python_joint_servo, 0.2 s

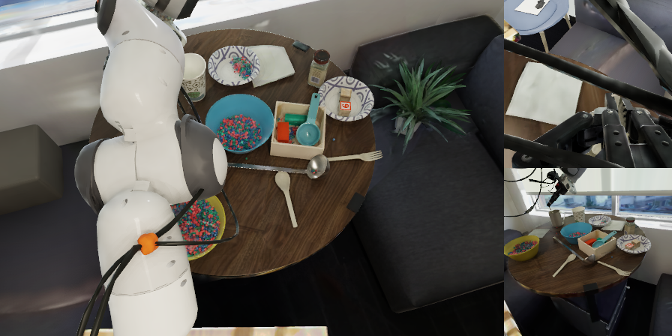R joints 11 51 -14 -52 47 66 48, 611 219 152, -55 54 -63, 70 71 0, 9. Camera 51 -113 861, 45 1 -89, 1 -100 0
arm.servo_j([0.191, 0.882, -0.242, -0.901, 0.821, 1.143, 0.833])
arm.gripper.move(0.009)

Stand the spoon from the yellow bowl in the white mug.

arm.servo_j([0.199, 0.862, -0.249, -0.930, 0.796, 1.176, 0.821])
arm.gripper.move(0.030)
